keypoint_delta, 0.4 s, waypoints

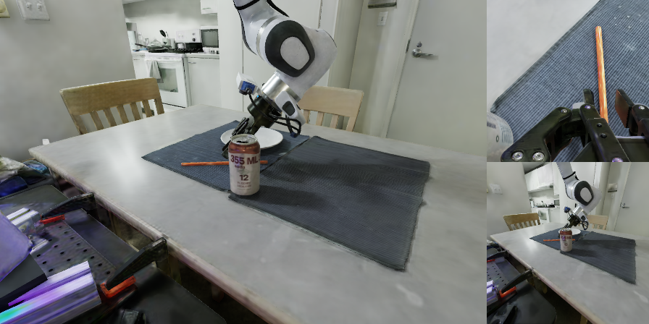R -44 262 608, -68 73 -5, -6 1 100, 28. Camera 306, 0 44 90, 100 1 0

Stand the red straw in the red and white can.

R505532508495494504494493495
